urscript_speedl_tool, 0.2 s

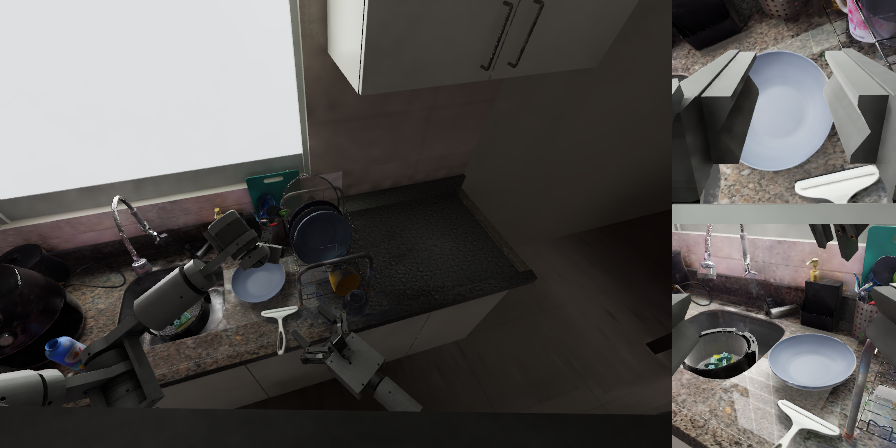R -65 697 295, -72 15 68, 68 0 73, 73. L -203 717 530, -15 76 63, 97 22 -4, 32. Base. Camera 1043, 1 75 66, 100 -1 0

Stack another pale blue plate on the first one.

speedl(in_tool([0.000, 0.000, 0.000, 0.00, 0.00, 0.00]), a=5) # right
rq_move(0) # right
speedl(in_tool([0.086, 0.098, -0.032, -0.01, 0.09, 0.69]), a=5) # left
rq_move(137) # left
set_base([0.000, 0.000, 0.00])
